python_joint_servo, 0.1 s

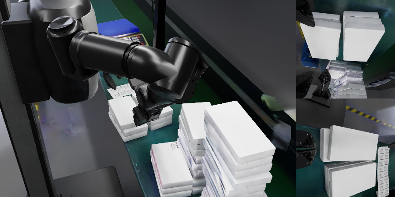R joints 74 -126 -33 -137 -46 17 1, 232 -64 115, 3 59 -80, 99 12 12, 0. L joints 48 47 26 -121 113 61 2, 204 186 144, 27 -80 -53, 14 -51 85, 92. Camera -41 -1039 926, 25 79 -57, 95 -30 0
right.servo_j([1.296, -2.200, -0.569, -2.387, -0.797, 0.291, 0.019])
right.gripper.move(0.000)
left.servo_j([0.844, 0.825, 0.460, -2.115, 1.975, 1.061, 0.030])
left.gripper.move(0.092)

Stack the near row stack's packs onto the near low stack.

right.servo_j([1.313, -2.211, -0.572, -2.377, -0.794, 0.286, 0.008])
left.servo_j([0.834, 0.822, 0.442, -2.105, 1.954, 1.057, 0.018])
left.gripper.move(0.091)
